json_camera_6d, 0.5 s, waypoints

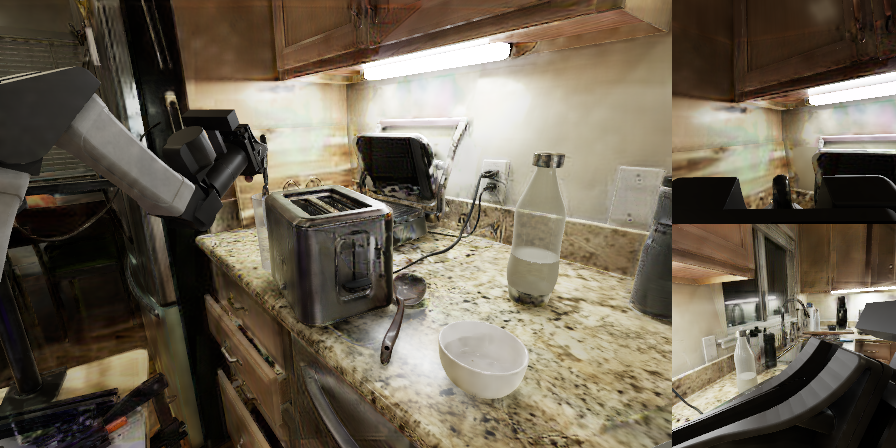R -164 -161 713, 27 -70 66, 95 10 -29, 14. Camera 341, -3 -95 -30
{"arm": {"position": [-0.164, -0.161, 0.713], "rotation": [-0.138, -0.703, -0.697, 0.952, 0.099, -0.289], "gripper": 0.014}}

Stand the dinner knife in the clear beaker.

{"arm": {"position": [-0.170, -0.098, 0.733], "rotation": [-0.171, -0.723, -0.669, 0.946, 0.070, -0.318], "gripper": 0.000}}
